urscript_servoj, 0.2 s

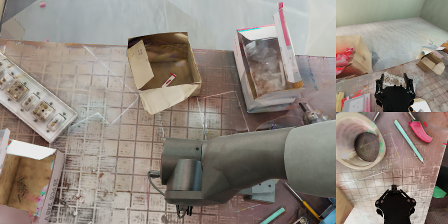R joints 110 10 -131 -108 -84 -52 -5, 294 -42 12, 0 0 -100, -100 5 0, 0. L joints 12 64 -22 -125 -81 54 13, 471 333 212, 80 -23 -56, -26 -96 2, 70. Camera 149 -22 949, 31 3 -95, 9 -100 0
servoj([1.9205, 0.1819, -2.2907, -1.8791, -1.4720, -0.9093, -0.0859]) # right
rq_move(255) # right
servoj([0.2115, 1.1205, -0.3827, -2.1736, -1.4102, 0.9497, 0.2264]) # left
rq_move(0) # left

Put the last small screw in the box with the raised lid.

servoj([1.9866, 0.2010, -2.2588, -1.9043, -1.4583, -0.9369, -0.1238]) # right
